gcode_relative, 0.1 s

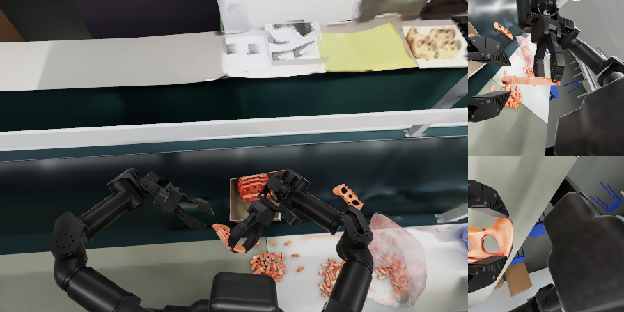R 236 9 281, -76 51 -40, -2 60 80, 68. L 330 122 271, -33 -87 -37, -74 48 -47, 45. Camera 61 22 1287, 46 2 -89, 7 -100 1

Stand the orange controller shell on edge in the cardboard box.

T1 G91 G1 X0.0 Y0.0 Z0.0 A0.0 B0.0 C0.0 S50.2
T2 G91 G1 X-2.0 Y-5.1 Z-1.7 A0.0 B0.0 C0.0 S44.0
